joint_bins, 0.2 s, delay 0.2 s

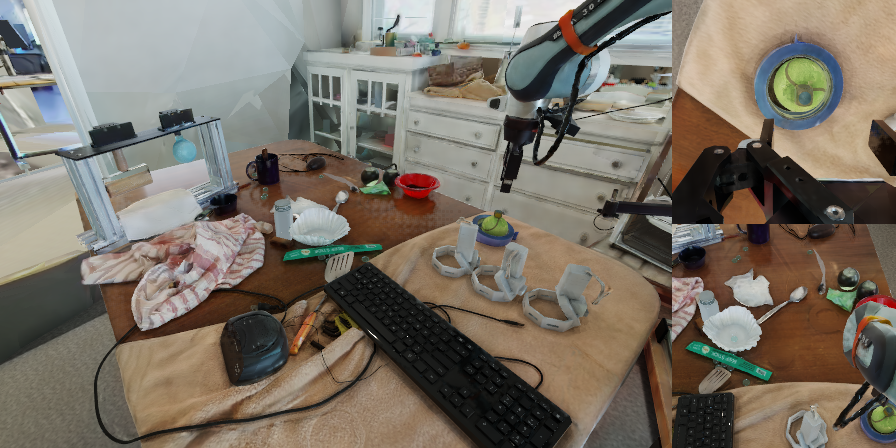R joints -33 13 -7 -121 3 134 -52, 443 -363 164, 1 2 -100, -17 99 1, 68. Camera 372 515 522, 47 -72 -51, -84 -54 -2

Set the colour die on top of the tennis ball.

128 128 128 128 128 128 128 204
